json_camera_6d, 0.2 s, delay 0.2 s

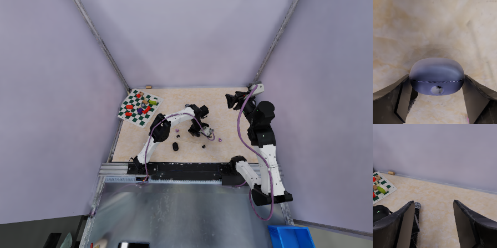R 229 -148 677, -34 -84 41, 94 -28 20, 52. L 78 63 1030, 26 69 67, -68 63 -38, 65. Camera 974, -4 -49 -87
{"right": {"position": [0.229, -0.148, 0.677], "rotation": [0.053, -0.457, -0.888, 0.939, -0.281, 0.200], "gripper": 0.052}, "left": {"position": [0.078, 0.063, 1.030], "rotation": [0.690, 0.355, -0.631, -0.675, 0.630, -0.385], "gripper": 0.065}}

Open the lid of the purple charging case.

{"right": {"position": [0.143, -0.124, 0.735], "rotation": [0.093, -0.923, -0.373, 0.812, -0.147, 0.565], "gripper": 0.051}, "left": {"position": [0.009, -0.019, 0.910], "rotation": [0.637, -0.207, -0.743, -0.207, 0.882, -0.423], "gripper": 0.023}}
